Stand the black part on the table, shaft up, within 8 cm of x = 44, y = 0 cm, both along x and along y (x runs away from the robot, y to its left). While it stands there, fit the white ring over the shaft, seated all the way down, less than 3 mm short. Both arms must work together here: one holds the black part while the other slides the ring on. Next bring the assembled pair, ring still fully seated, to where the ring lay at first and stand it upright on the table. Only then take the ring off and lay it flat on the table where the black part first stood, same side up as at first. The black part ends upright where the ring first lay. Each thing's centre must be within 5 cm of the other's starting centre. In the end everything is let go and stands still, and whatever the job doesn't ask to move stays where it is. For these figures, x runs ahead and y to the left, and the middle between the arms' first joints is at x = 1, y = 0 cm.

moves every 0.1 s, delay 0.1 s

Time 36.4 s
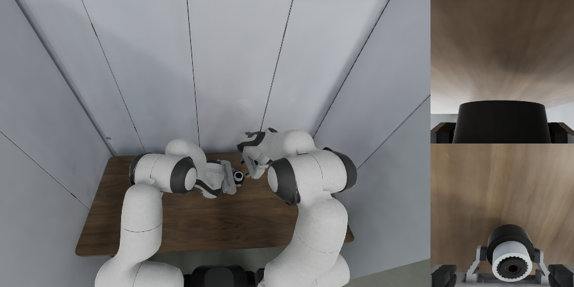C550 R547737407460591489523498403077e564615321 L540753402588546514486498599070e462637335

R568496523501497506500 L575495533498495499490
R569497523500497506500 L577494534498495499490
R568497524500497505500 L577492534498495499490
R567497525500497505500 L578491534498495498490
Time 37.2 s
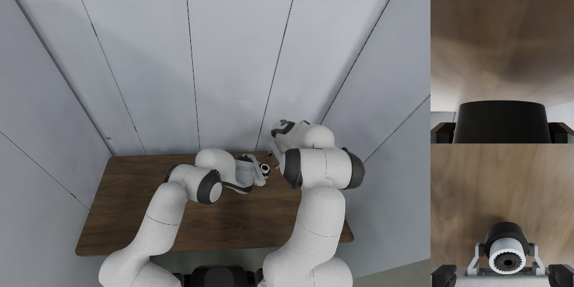C550 R587738420455588487523498403077e577625333 L578756416587546519479500598070e481660338

R510521508501497505500 L524507516
R501526505502498505500 L516504512
R496526504503498504500 L512498509
R494524503504499504500 L512494507
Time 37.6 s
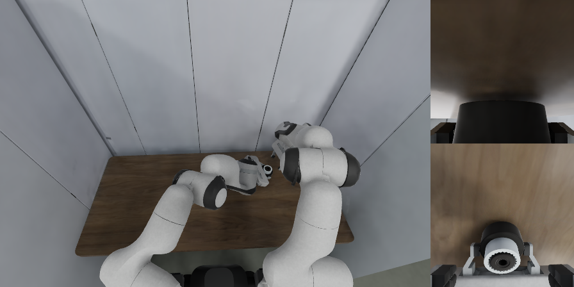C550 R590747421454588484525495403077e579631338 L581764419587545520477500597070e485669339

R491520504505500504500 L512492505
R488516504505500505500 L511494502
R484512504506501505500 L510496501
R480509503506501505500 L510499500
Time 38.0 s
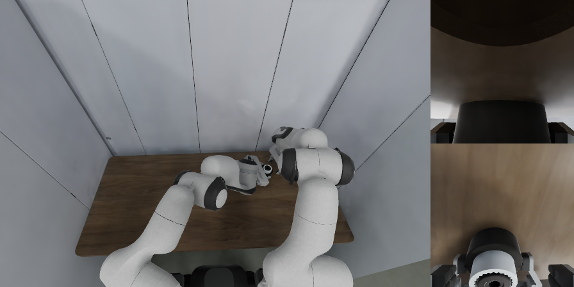C550 R588756420454587482526494404077e579635341 L581764420587544521477500597070e485671339

R480507502506501504500 L509502499
R481506500506501504500 L509505499
R486502500505501503500 L508505498
R491498499505501503500 L508505498
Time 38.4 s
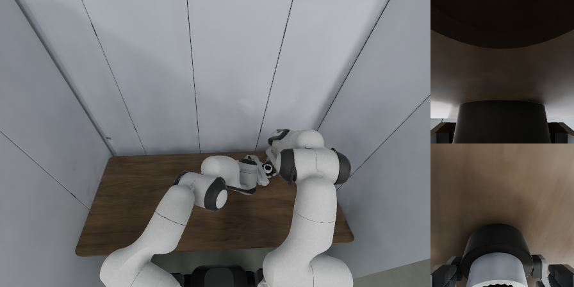C550 R583760420454587483526495404077e578637342 L582764421587544521476500597070e486671339

R494494499505501503500 L508505497499503502490
R495492500506502503500 L507505497499503502490
R495492500505502503500 L507505497499503502490
R495492499505502504500 L507505496
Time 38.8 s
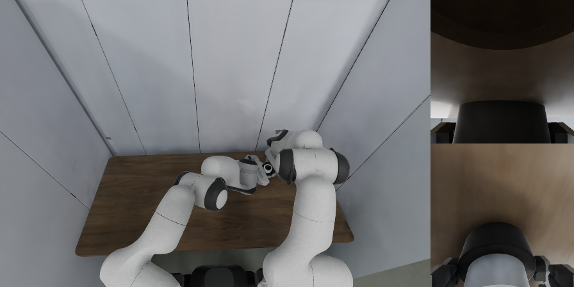C550 R583761420454587483526495404077e578637343 L582764421587544521476500597070e486672339

R496492498504501503500 L507505496
R497491497503500502500 L507505496
R498491497 L507505496
R499492498 L507505496500502502490
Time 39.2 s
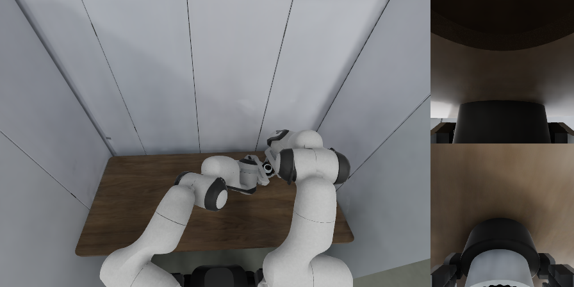C550 R582760420452587486526499403077e578636342 L582764421587544521476500597070e486672339

R501495498 L507505496500502502490
R501499499 L507505496500502502490
R501502500 L507505496500502502490
R500503501 L507505496500502502490
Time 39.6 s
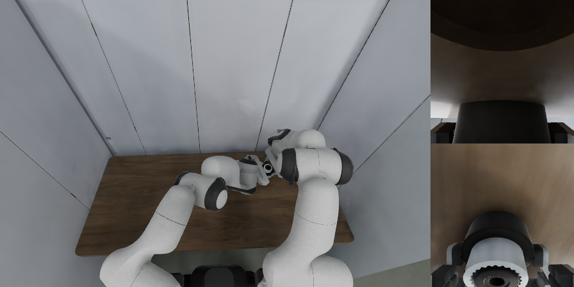C550 R582758420451586487525500403077e578634341 L582764421587544521476500597070e486672339

R500503501 L507505496500502502490
R500503502 L507505496500502502490
R500503502 L506505496500503502490
R501503502 L506505496500503502490
R501503502 L506505496500503502490
R501503502 L506505496500503502490
R501503502 L506505496500503502490
R501502502 L506505496500503502490
R501502502 L506505496500503502490
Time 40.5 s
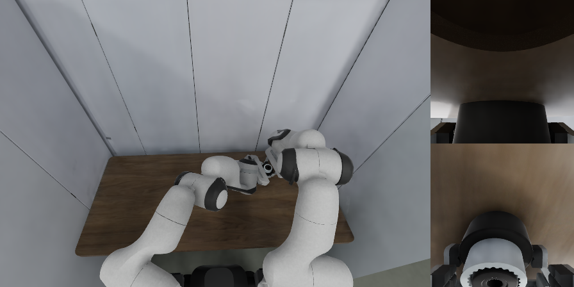C550 R582758419451586487525500403077e579635341 L582764421587544521476500597070e486672339

R501501502 L506505496500503502490
R500500503 L506505496500503502490
R500500502 L506505496500502502490
L506505496500503502490
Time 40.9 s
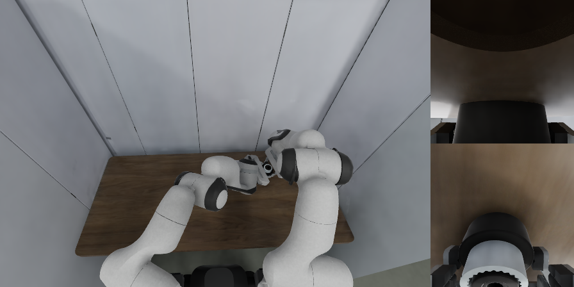C550 R582759420451586487525500403077e579635341 L582764421587544521476500597070e486672339

L506505496500503502490
L506505496500503502490
L506505496500503502490
R499500502500500500491 L503504498500501501490
R497500504500500500491 L499503500500500500490
R496500504500500500488 L499503500
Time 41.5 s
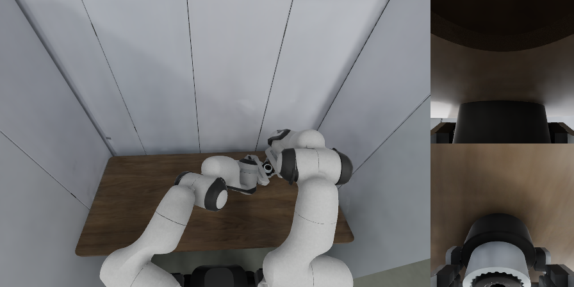C550 R582759420451586487525500403062e579635341 L582764421587544521476500597070e486672339

R496500504 L499503499
R496500502500500500485 L499503499
R497500501 L499503499
R498500501 L499503499
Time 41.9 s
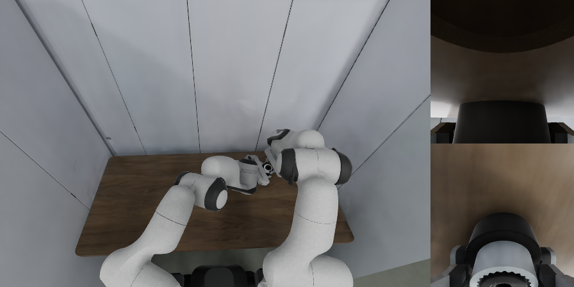C550 R581759421451586487526501403050e579636341 L582764421587544522476500597070e486672339

L499503499
L499503499
L499503499
R498500501499501500491 L499503499
R498500500499501500491 L499503499
R498500500499501500491 L499503499
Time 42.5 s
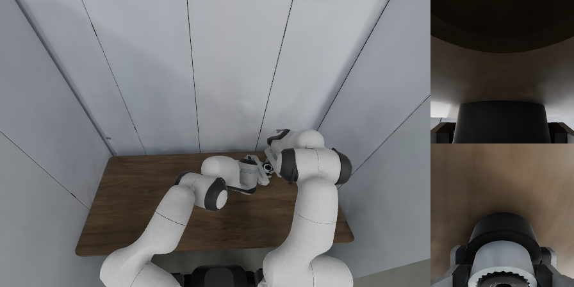C550 R581759421451586487526501403050e579636341 L582764422587544522476500597070e486672339

L499503499
L499503499
R499497500 L499503499
R499494500 L500503498
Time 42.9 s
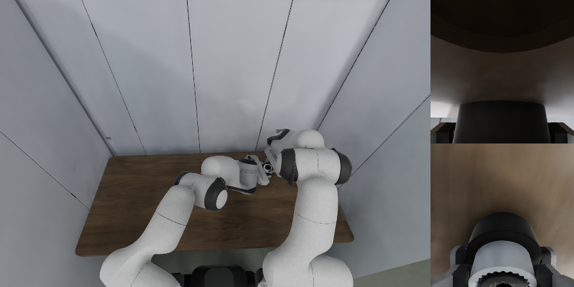C550 R581759421451586487525500403050e578636342 L582764422587543522476500597070e486672339

R499490500 L500503498
R500485499 L500503498
R500480499 L501502497
R500475498 L501500497
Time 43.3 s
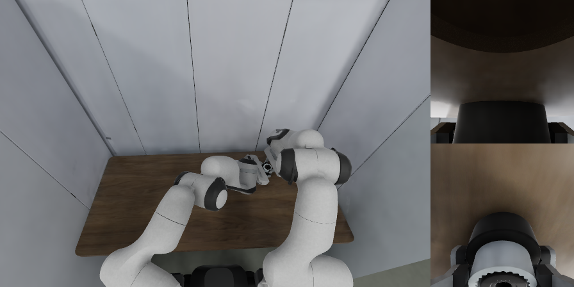C550 R581758422451586488525500403050e578635341 L581764422587544522475500597070e485672339

R501471498 L502499496
R501468497 L502497496
R502467496 L503496495
R503467496 L503495494
